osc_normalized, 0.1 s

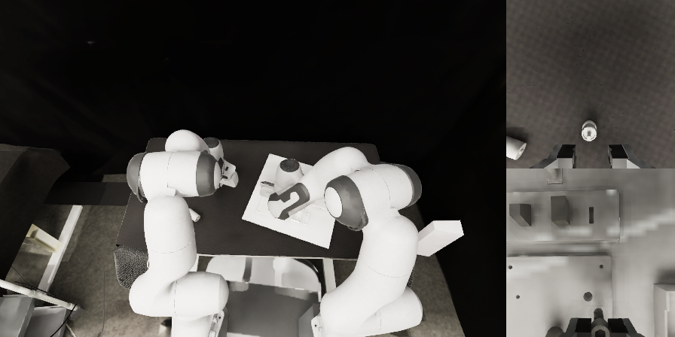R 444 -39 52, -1 1 -100, -28 -96 0, 12. L 529 258 46, -1 1 -100, -27 -96 0, 23. Camera -145 49 1152, 57 4 -82, 7 -100 1

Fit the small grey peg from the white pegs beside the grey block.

[0.002, 0.000, 0.001, 0.000, 0.000, 0.000, 1.00, 0.000, 0.000, 0.000, 0.000, 0.000, 0.000, 0.39]
